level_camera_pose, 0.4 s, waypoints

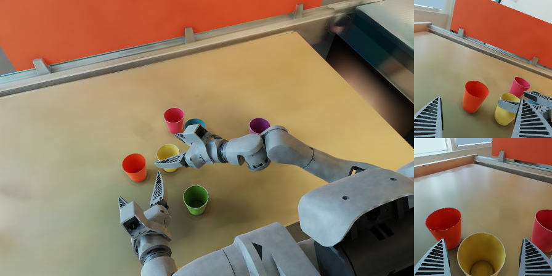R -134 803 548, -76 53 38, 45 0 90, 119. L -190 733 371, -32 37 87, 84 -31 44, 119. Camera 903, 0 80 60, 100 0 0
R466701387424553538545500590119 L452683343468537587584469544119

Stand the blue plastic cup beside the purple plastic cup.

R484693398424553538545500589120
